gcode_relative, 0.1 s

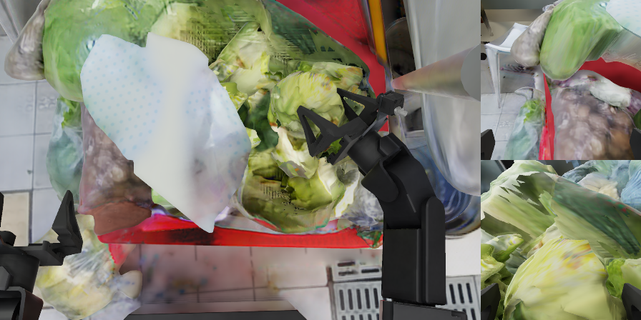R 601 -219 267, 79 59 -18, 47 -77 -43, 91. L 448 225 303, 94 0 -35, 0 -100 1, 99. Camera 376 -71 907, 20 -2 -98, -3 -100 1

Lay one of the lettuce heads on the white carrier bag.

T1 G91 G1 X2.5 Y1.8 Z-0.6 A0.0 B0.0 C0.0 S90.3
